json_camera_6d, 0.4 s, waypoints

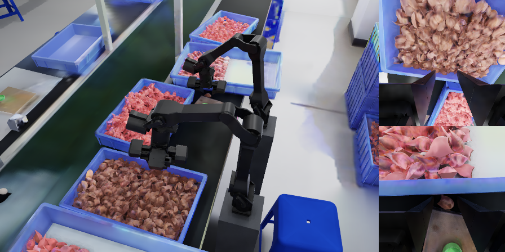R 93 -170 1574, 13 42 90, 96 17 -22, 47. L -109 130 1066, -14 69 71, -99 -14 -6, 43. Camera 968, -1 -73 -68
{"right": {"position": [0.093, -0.170, 1.574], "rotation": [0.247, -0.892, 0.379, 0.960, 0.172, -0.221], "gripper": 0.047}, "left": {"position": [-0.109, 0.130, 1.066], "rotation": [-0.060, 0.708, -0.703, -0.988, -0.144, -0.061], "gripper": 0.043}}

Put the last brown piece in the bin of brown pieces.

{"right": {"position": [0.093, -0.168, 1.576], "rotation": [0.245, -0.892, 0.380, 0.961, 0.170, -0.220], "gripper": 0.026}, "left": {"position": [-0.109, 0.130, 1.066], "rotation": [-0.058, 0.713, -0.699, -0.988, -0.142, -0.063], "gripper": 0.042}}
